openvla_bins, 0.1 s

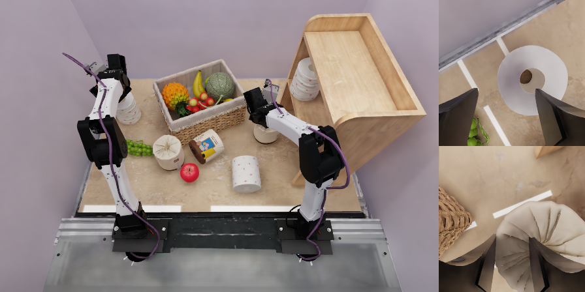R 183 -124 1030, 29 -26 92, 92 33 -20, 36. L -442 -194 1002, -64 2 77, 49 -76 43, 70. Camera 945, 0 -48 -88

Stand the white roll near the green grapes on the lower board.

127 124 121 129 128 127 0 128 128 128 128 128 128 211
